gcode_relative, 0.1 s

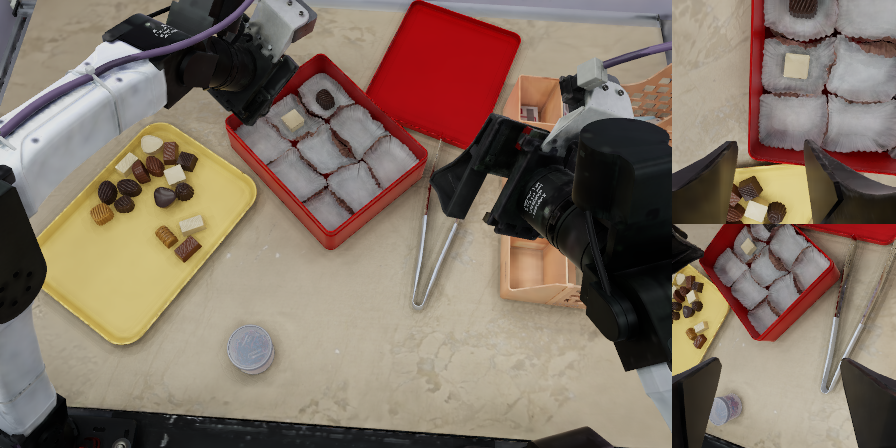R 282 -177 263, 76 34 -56, 8 -90 -43, 87. L 465 100 132, 52 -30 -80, -65 -75 -15, 51. Camera -3 -43 808, 38 2 -92, 7 -100 1

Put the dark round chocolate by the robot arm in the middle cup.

T2 G91 G1 X-9.4 Y11.1 Z-0.4 A0.2 B1.0 C0.2 S50.8
